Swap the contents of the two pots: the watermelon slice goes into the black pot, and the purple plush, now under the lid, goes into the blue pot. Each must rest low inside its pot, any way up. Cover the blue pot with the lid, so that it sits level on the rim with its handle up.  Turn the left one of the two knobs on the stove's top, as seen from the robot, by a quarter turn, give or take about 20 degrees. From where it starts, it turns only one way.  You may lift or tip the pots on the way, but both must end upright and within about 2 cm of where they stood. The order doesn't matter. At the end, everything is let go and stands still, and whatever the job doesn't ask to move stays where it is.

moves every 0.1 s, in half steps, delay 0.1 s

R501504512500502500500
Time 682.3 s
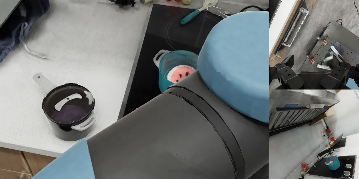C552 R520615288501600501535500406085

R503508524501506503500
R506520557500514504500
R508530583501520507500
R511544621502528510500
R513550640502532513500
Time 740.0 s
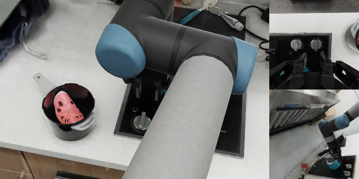C552 R507664376500600500402500521031

hold
hold
hold
R498512499
R495524497
R489552494
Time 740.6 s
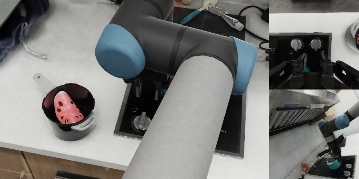C552 R506665376500600500402500520031

R483574493
R487586495
R493584496
R499568497
R499556497
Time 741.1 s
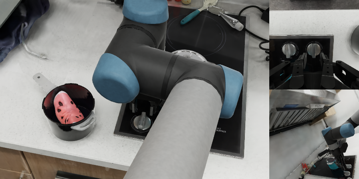C552 R504681376500600500402500520031

R498538499
R498532499
R498520499
R499514497
R499508497
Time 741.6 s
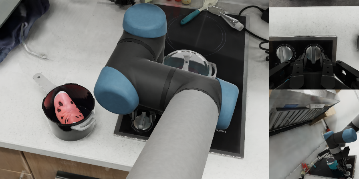C552 R504685376500600500402500520031

R499508497
R499506497
R499506497
R500504500
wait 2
R500500500500502500489
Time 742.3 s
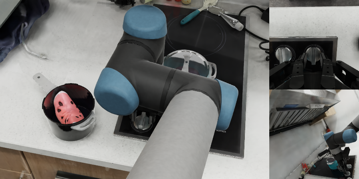C552 R504686375500600500402500520031

R500500500500502500489
R500500500500500500489
hold
hold
hold
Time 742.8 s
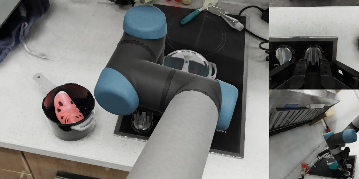C552 R504686375500600500402500521020

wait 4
R500500500500490500500
R500500500500480500500
R500500500500452500500
R500500500500432500500
R500500500500408500500
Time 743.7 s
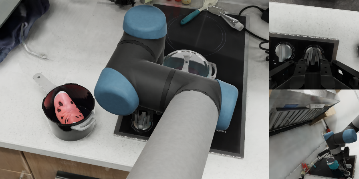C552 R504686375500600500400500496020

R500500500500398500500
R500500500500392500500
R500500500500390500500
R500500500500392500500
R500500500500392500500
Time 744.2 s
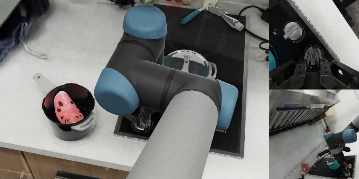C552 R504686375500600500435500424020

R500500500500402500500
R500500500500408500500
R500500500500436500500
R500500500500456500500
R500500500500482500500
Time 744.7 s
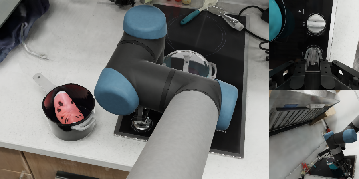C552 R504686375500600500491500400020

R500500500500492500500
hold
hold
R500488500500500500510
R500476500500500500510
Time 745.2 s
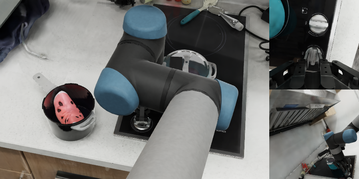C552 R504686375500600500494500400020

R500444500500500500510
R500422500
R500394500
R500386500
R500398500502500501507
